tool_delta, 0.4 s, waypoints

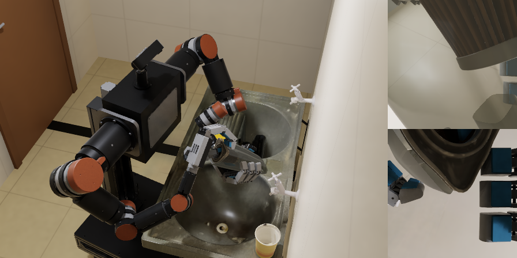R 127 1335 1318, 90 43 11, -42 90 -12, 16, tips -99 -69 133, -90 -97 126, -63 -111 121, -38 -127 117. L 232 1393 1329, 52 -85 -8, -4 7 -100, 57, tips -107 62 137, -113 137 143, -82 147 140, -49 152 132. Base. Head 0 43. Camera 1720, 0 69 73, 100 0 0

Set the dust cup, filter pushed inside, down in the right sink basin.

R500499484499500500533t500506504i485478513m487478514r488478514 L500500500500500500467t500500500i500500500m500500500r500501500 B500500500
